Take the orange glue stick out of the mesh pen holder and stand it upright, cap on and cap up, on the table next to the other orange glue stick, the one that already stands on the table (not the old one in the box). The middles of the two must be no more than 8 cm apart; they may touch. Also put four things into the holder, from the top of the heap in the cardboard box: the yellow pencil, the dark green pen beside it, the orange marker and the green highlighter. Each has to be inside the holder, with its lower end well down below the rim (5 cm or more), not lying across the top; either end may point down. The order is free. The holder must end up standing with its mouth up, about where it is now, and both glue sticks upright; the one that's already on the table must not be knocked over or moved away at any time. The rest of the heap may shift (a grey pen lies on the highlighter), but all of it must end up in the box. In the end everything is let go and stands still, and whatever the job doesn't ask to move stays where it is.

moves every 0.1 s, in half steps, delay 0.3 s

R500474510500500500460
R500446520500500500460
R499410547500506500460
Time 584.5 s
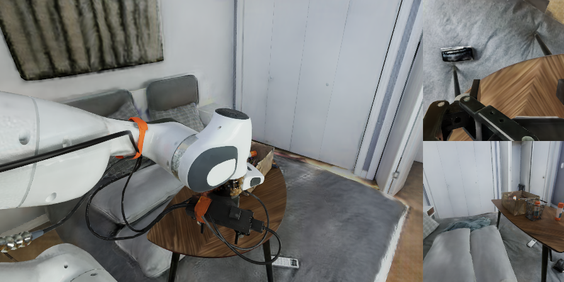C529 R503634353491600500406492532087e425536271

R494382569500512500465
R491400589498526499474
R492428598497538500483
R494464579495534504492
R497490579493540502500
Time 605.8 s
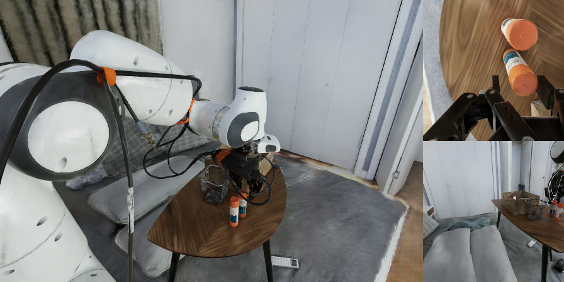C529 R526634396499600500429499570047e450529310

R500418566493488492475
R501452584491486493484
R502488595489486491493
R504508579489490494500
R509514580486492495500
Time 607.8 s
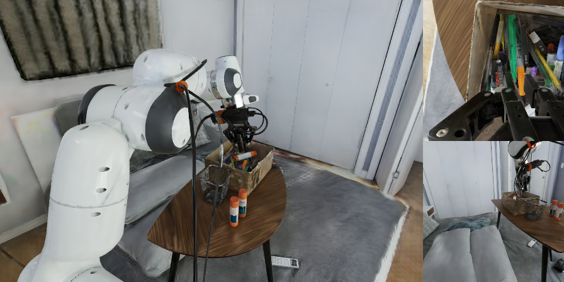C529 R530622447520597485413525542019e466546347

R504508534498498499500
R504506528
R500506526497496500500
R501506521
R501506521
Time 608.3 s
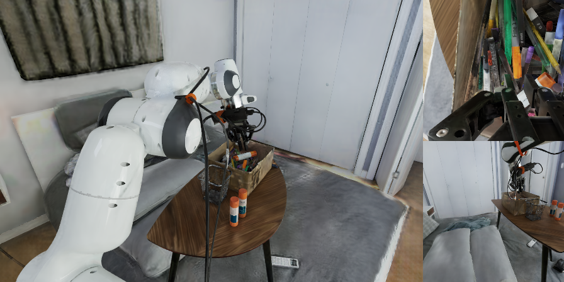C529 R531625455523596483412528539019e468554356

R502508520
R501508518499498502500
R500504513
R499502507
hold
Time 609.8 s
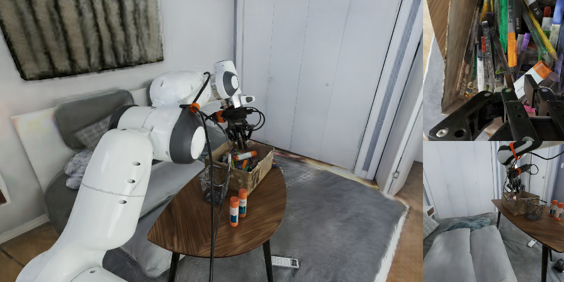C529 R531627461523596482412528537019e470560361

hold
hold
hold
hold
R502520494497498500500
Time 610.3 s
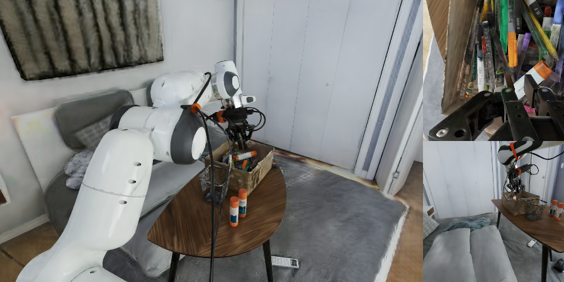C529 R531627460523596482411528537019e470560361

R507538488494494501500
R505538486494494501500
R507544485494494501500
R505542486496494502500
R506538489
R506534492
R505530494
R505526494
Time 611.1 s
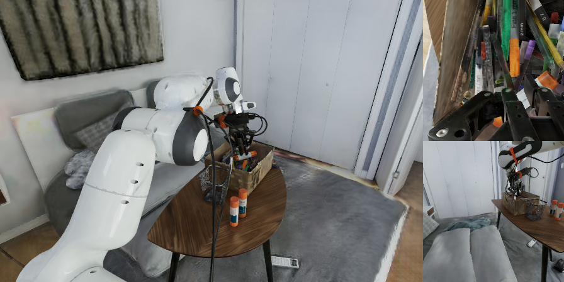C529 R532634458522595478410528533019e471562362

R505524494
R504520495
R504518495
R505520494
R504518495
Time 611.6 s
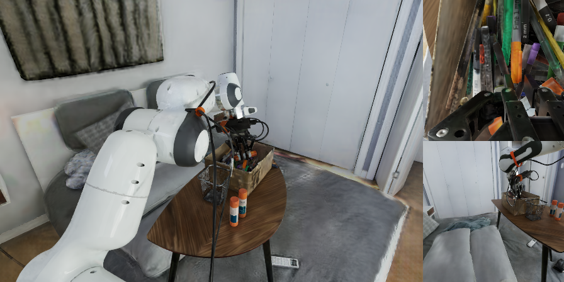C529 R533638457522595478410528532019e472562362

R504514495
R504510495
R504508495
R504508495
R501508493
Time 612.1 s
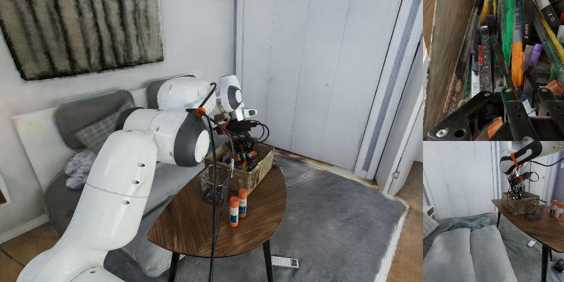C529 R533640457522595478409528532019e472562362

R500508490
R500508490
R500508490
R500508490
R502506491
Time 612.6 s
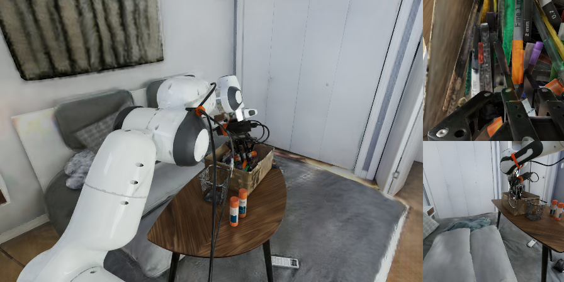C529 R534640458522595480409528532019e472561361

R502506491
R502506491
R502506491
R502506491494502501480
R502506491494502501480
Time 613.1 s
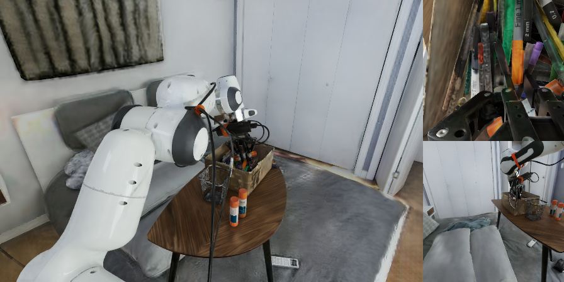C529 R534641458523595481409528531019e471560360

R499506492494502501482
R496508495496502502490
R496508495496502502490
R496508495496502502490
R496508495
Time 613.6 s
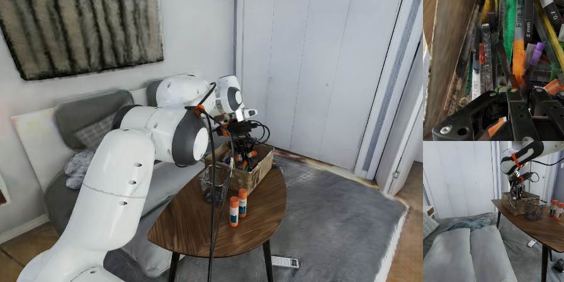C529 R534640457523595480409528531010e471560360

R496506495
R496506495
R496506495
R496506495
R496506495
R496506495
R496506495
R496506495
R496506495
R496506495
R496506495
R496506495
R496506495
R496506495
R496506495
R496506495
R500496497504502498490
R501484498512502497490
R504476498519504495490
R505468496523506493490
R507462498522506494490
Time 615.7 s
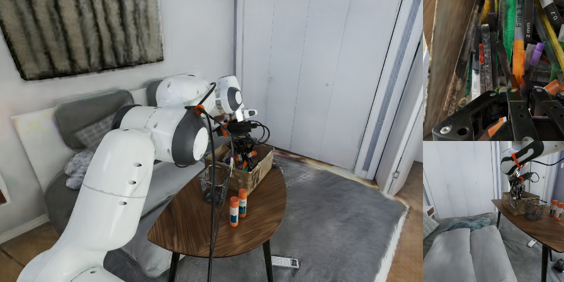C529 R534641457523595481410529532010e471559360

R507458501522506494490
R507462508515504497490
R506466515511502499490
R506470522508502499490
R504474524506502499490
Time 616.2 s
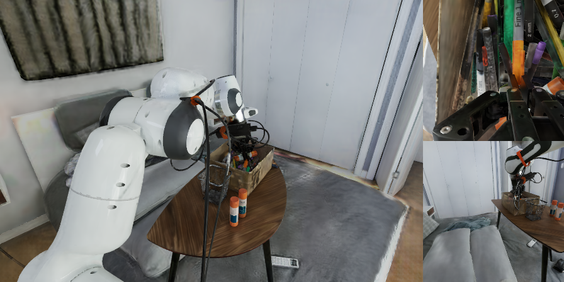C529 R535638457527596491411528537010e470553354

R503474522
R503474522
R503474522
R503474522
R503474522
R501478521
R499486517
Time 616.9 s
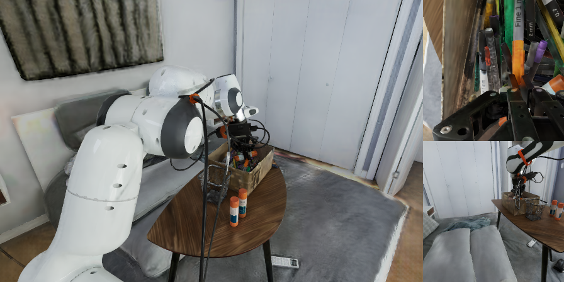C529 R536637456527596492412528538010e469551353

R496494512
R492502507
R492506504
R493506502
R494504501
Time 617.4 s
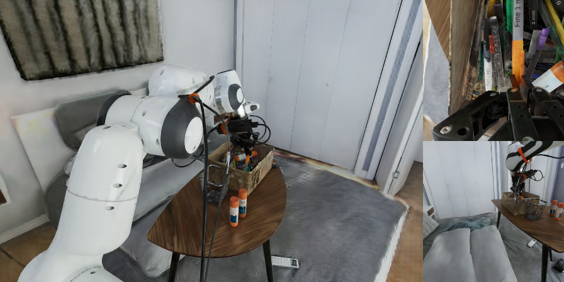C529 R537633459528596495412528540010e469551353

hold
hold
hold
hold
hold
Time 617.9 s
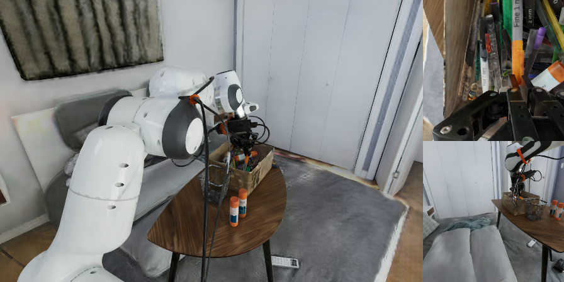C529 R536634459527596494412527540010e469553354

R504494508
R508490516
R512486524
R512488527503500500490
R512492524
R512492527
R515488529504500498490
R513490525
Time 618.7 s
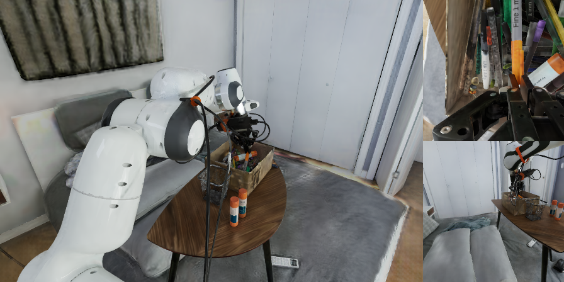C529 R537632462527596494412527540010e470554356

R512496517
R513500510
R512502504
R513504503
R512504501
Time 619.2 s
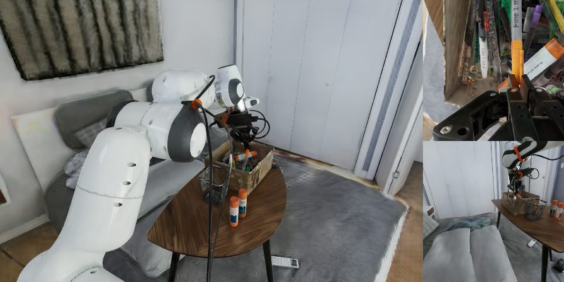C529 R537630465527596496412526541010e471557358

R510502500
R508502499
R506500499
R504498501
hold
